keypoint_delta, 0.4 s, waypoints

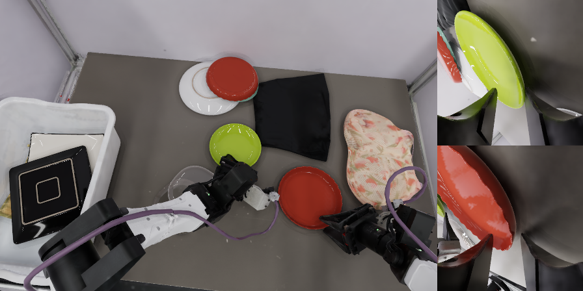R 289 747 116, -33 78 54, 36 63 -69, 36. L 33 741 281, 32 68 66, -30 73 -62, 36. Camera 770, 0 91 41, 100 -1 0

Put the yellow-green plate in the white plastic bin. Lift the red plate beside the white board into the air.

R501498507518523479492477529 L497500502510475519490528475
